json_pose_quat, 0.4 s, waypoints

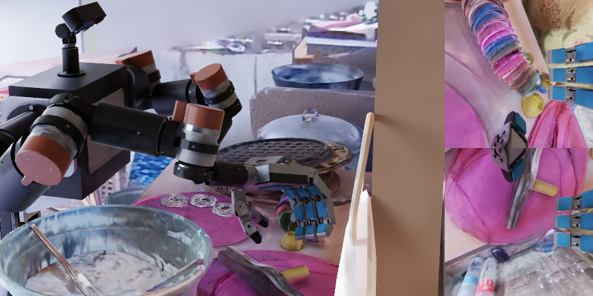R 613 -320 174, 18 -32 -93, -88 -47 -1, 74, tips -100 -54 143, -123 -146 145, -94 -160 142, -66 -176 139. L 548 24 61, 41 3 -91, 91 10 41, 57, tips -101 58 140, -108 129 140, -82 147 139, -51 156 134. Camera 894 -1679 825, -27 91 -32, 96 28 0
{"right": {"position": [0.613, -0.320, 0.174], "rotation": [0.093, 0.842, -0.505, 0.165], "gripper": 0.074, "thumb": [-0.100, -0.054, 0.143], "index": [-0.123, -0.146, 0.145], "middle": [-0.094, -0.160, 0.142], "ring": [-0.066, -0.176, 0.139]}, "left": {"position": [0.548, 0.024, 0.061], "rotation": [0.145, 0.654, 0.727, 0.152], "gripper": 0.057, "thumb": [-0.101, 0.058, 0.140], "index": [-0.108, 0.129, 0.140], "middle": [-0.082, 0.147, 0.139], "ring": [-0.051, 0.156, 0.134]}}

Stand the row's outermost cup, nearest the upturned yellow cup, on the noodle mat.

{"right": {"rotation": [0.094, 0.842, -0.505, 0.164], "gripper": 0.078, "index": [-0.123, -0.145, 0.145], "middle": [-0.093, -0.159, 0.142], "ring": [-0.066, -0.175, 0.139]}, "left": {"position": [0.552, 0.026, 0.044], "rotation": [0.147, 0.654, 0.726, 0.151], "gripper": 0.056, "index": [-0.106, 0.127, 0.140], "middle": [-0.084, 0.150, 0.140], "ring": [-0.050, 0.154, 0.133]}}
